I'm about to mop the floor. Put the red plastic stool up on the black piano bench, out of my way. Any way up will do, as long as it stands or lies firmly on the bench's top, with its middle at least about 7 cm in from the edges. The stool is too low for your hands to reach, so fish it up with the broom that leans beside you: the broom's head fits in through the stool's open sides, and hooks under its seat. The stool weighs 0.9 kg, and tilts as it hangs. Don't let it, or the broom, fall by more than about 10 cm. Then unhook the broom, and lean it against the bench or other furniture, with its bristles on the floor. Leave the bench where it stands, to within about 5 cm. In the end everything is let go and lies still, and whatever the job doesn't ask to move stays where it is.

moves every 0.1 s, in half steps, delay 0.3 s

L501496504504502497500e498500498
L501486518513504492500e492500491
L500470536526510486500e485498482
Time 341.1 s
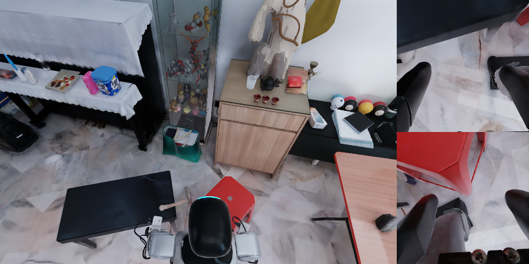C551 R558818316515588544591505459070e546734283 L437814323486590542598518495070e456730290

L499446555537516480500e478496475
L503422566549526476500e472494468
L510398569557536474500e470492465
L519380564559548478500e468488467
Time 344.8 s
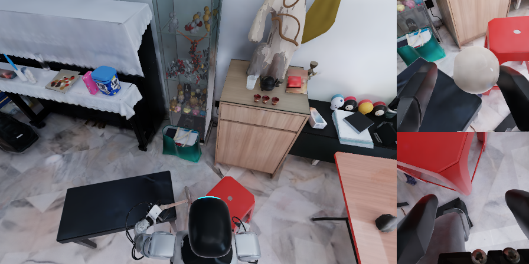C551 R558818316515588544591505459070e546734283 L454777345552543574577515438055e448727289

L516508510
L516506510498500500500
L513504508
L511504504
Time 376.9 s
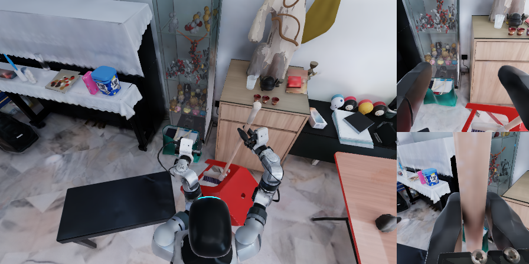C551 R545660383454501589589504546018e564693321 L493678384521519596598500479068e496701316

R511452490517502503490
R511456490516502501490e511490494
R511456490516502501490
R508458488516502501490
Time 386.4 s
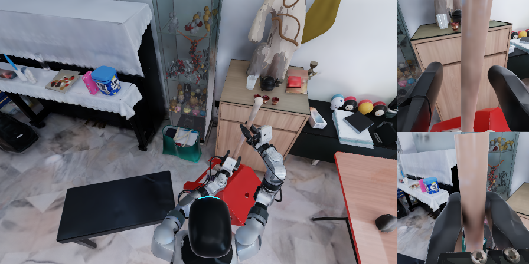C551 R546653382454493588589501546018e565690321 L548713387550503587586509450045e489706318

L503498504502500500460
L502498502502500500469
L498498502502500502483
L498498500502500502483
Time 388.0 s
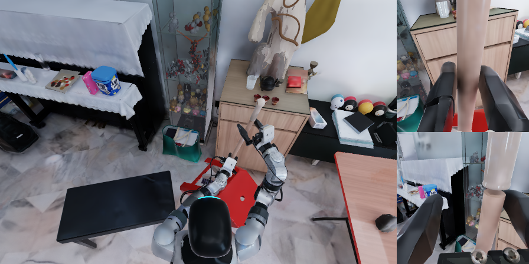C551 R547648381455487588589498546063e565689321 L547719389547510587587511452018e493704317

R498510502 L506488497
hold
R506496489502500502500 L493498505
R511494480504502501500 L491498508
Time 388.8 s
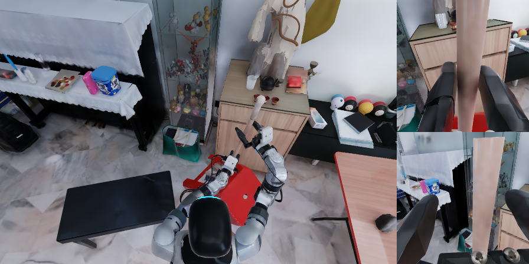C551 R546652380453492588588501547069e565691320 L549713388550504587586510450017e492704318

R521490470504504501500 L500482500
R518492475 L500484500
R521492478502504502500 L496478503500498498490
R527492479502506502500 L495472507
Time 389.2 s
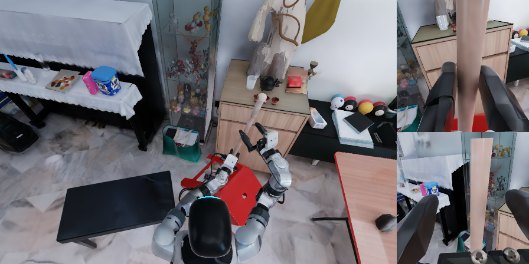C551 R550650375455489589589500545069e567691319 L549710388550504586586510450017e490703319

R529492479503506504500e525500480 L493466507
R529490479503506504500e527500477 L495464505
R525488478505504503500 L495464505
R525488478505504503500 L495466505
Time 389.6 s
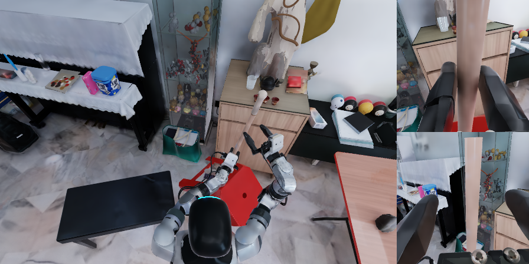C551 R553648371457487589590500543069e569691318 L548707389550504587586510450017e489702320

R529490479505506503500 L493466505498498498490
R525492482 L493472505
R526492486502504502500 L491472506
R530492487502506502500 L491470508
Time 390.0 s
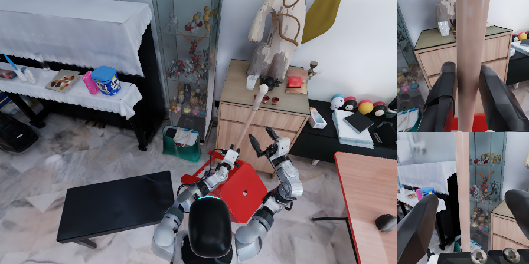C551 R557646367460484590591501541069e573690315 L548701389550503587586510450017e487700322

R532492486502506502500e525498469 L489466508
R534490486502506502500e527498467 L489464508500496498490
R532488486503504504500 L489464508
R528488487503504504500 L489464510
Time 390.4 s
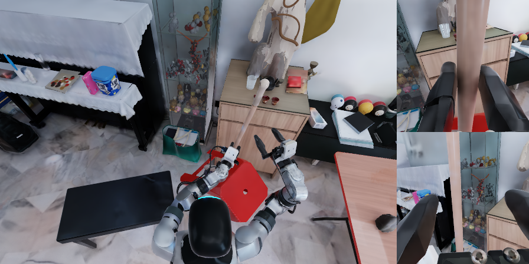C551 R562645364463482591592500538069e575690312 L548697390550504587586510450017e487698323

R532490486505506503500 L488464510
R528492487504506501500 L488468510
R529492491502506502500 L487472508
R531490493502506502500e514494475 L487474508
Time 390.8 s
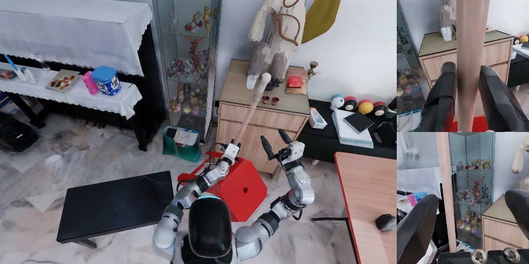C551 R567643362466480592594501535069e578689308 L547691390549503587586511451017e487695323

R532492497502508502500e514496475 L487474508498496498490
R524494498 L487474508
R520494497 L488476510
R520496499500504502500 L488480510
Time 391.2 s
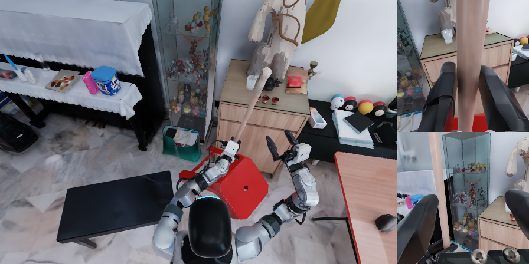C551 R571641360468478592595500533069e580689305 L547687391549503587587510451017e487692324

R520498499 L486484511
R520498499 L486486511
R520498499500506500500 L484486511
R520496499500506500500 L484482511
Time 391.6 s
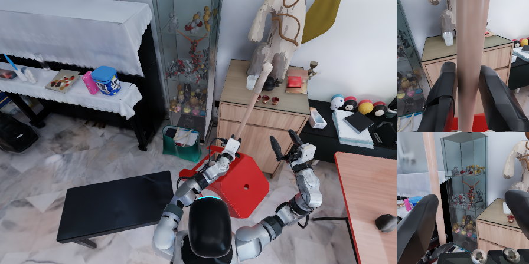C551 R574640360469477592595501532069e581688303 L547684391549503587587510451017e487690324

R518498499500506500500 L484482511
R518498499500506500500 L486482511
R516500499 L486484511
R518498497 L486484511
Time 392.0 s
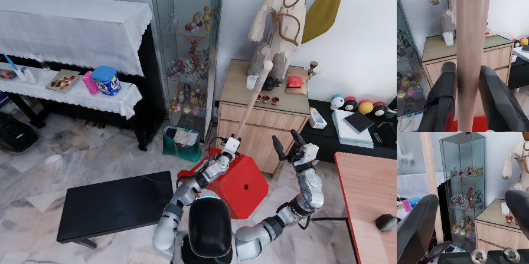C551 R576639359470476592595501531069e582687302 L546682391549504587587510451017e487689324

R518498497500506500500 L484484511
R518498499500506502500 L484484513
R518498499 L484484513
R520498497502506502500 L482486513
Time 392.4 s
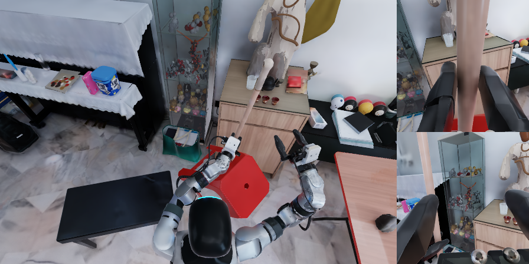C551 R577639359471476593595501530069e582687301 L546680391549503587587510451017e487688324

R520498497 L484488511
R516496497 L486490511
R510498498 L486490511
R508500499 L484490511
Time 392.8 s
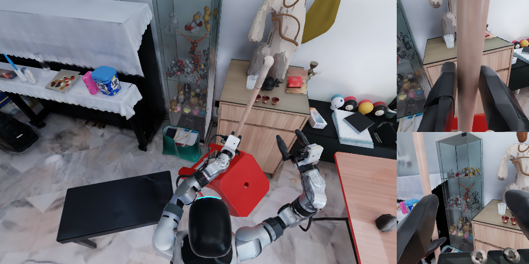C551 R579639359472475593596501529069e582687301 L546679391549504587587510451017e487687324

R506500499 L485492509
R506500499 L485492509
R506500499 L489492506
R506500499 L494494503
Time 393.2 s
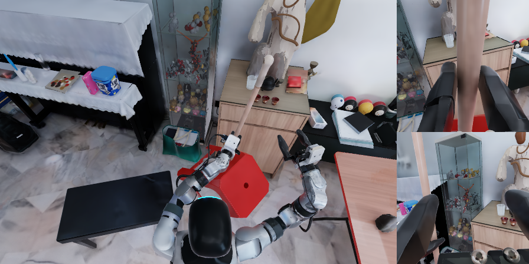C551 R580638359473475593596502529069e582687300 L546679392549504587587510451017e487687324

R504500499 L498496500
hold
hold
hold
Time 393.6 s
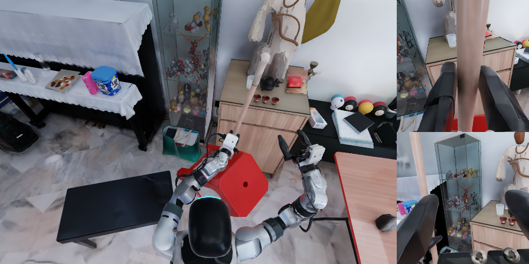C551 R580638358474475593596501528069e583687300 L544678393547504588588509453017e486686325

hold
hold
hold
hold
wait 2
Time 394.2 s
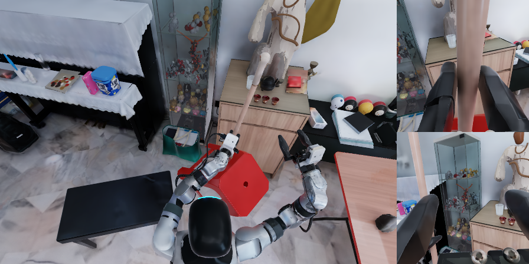C551 R580638358474475593596501527069e583687300 L544678393547504588588509452017e486686325

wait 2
L492496503500496500490e500498500
L470482513500486500490e494490503
L435462525498474500490e485480505
L400440531498462502490e475466508
L371422530498454502490e467458508
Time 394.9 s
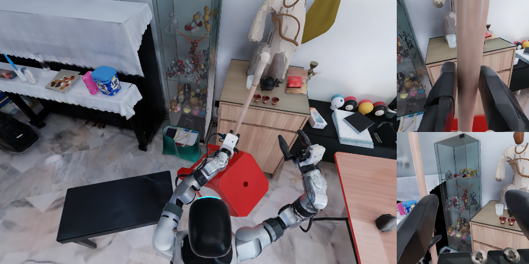C551 R580638358474475593596501527069e583687300 L543677393547504588588509453017e486686325

L351408517498448502490e462452504
L336398499498444502490e458448501
L326392480500444502490e455446495
L323392461502444502490e452446492
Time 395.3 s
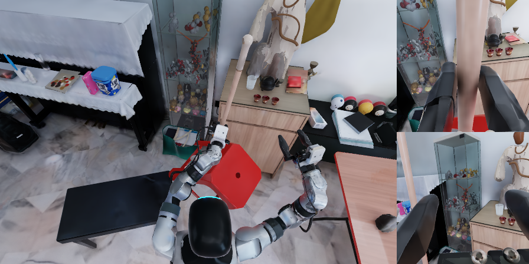C551 R580638358474475593596501527069e583687300 L525665398525503597596509475017e481680326

L326398442505446503490e453450488
L342406429505452503490e457456485
L363420422505460503490e462462482
L384438426503466506490e469468483
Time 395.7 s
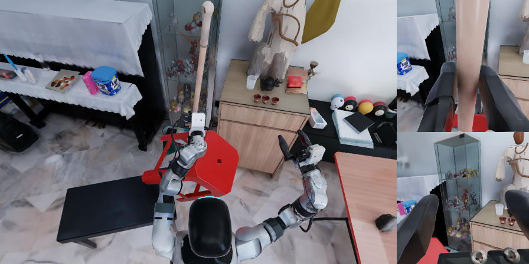C551 R580638358474475593596501527069e583687300 L492644395488500599599508512017e473671325

L413458440501474506490e475478486
L451480464499484506490e487486492
L484498487497494507490e495496497
L504508501495500505490
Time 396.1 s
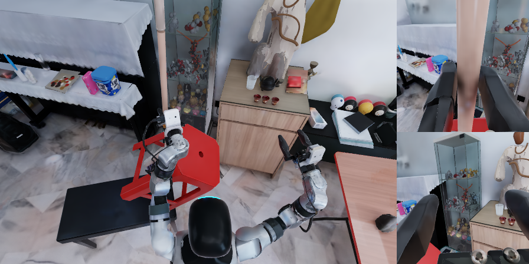C551 R580638358474475593596501527069e583687300 L466628381463494593593505538018e466664322

L511510504495502505490
L509512507493500505490
L509512507493500507490
L509514507493500507490
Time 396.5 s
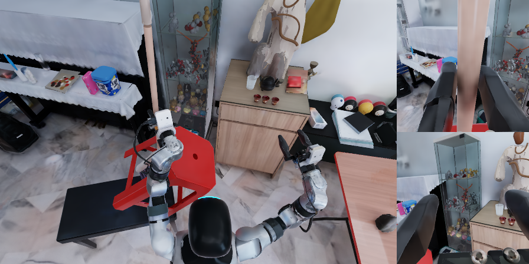C551 R580638358474475593596501527069e583687300 L461625377458493590590504543018e464662321

L505512505493500507490
L503510506495500505490
L503508504
L501506504
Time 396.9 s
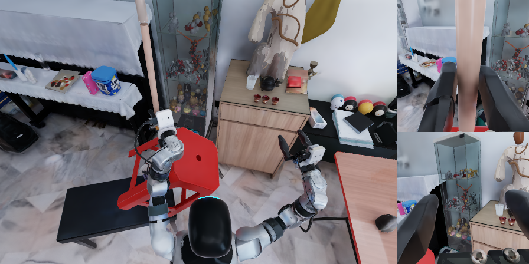C551 R580638358474475593596501527069e583687300 L462625377458493591591505542018e464662321

L498504502
hold
hold
hold
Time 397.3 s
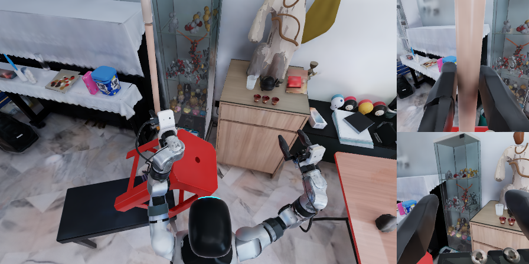C551 R580638358474475593596501527069e583687300 L462626378458494591590508542017e464662321

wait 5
L493504509500492500490
L487506520500484500490
L474516529500474500490
L466522530500468502490
L455536522502470502490
L450550517503476504490
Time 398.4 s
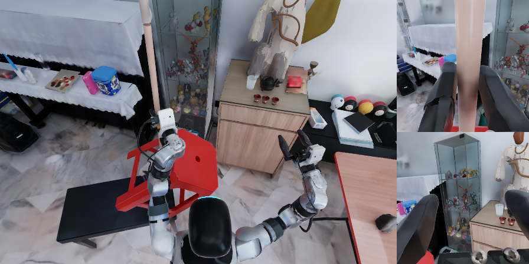C551 R580638358474475593596501527069e583687300 L461628380454495589589508546017e465663322

L461540509503484504490
L461528494507492503490
L456526489510496500490
L462524488508500501490
